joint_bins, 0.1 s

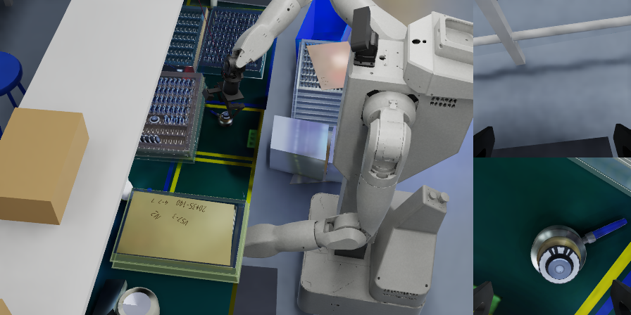R joints -94 -50 111 109 -133 -54 -44, 546 -143 81, 13 8 -99, 55 -84 0, 89. L joints 0 7 -2 -65 0 13 -1, 604 286 -317, 79 6 -61, -2 -99 -13, 89. Torso joints -432. Base. Camera 220 1497 1830, 11 -62 -77, -98 -17 0

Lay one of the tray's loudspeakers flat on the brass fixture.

132 121 116 136 129 129 123 255 128 128 128 128 128 128 128 252 128 128 128 128
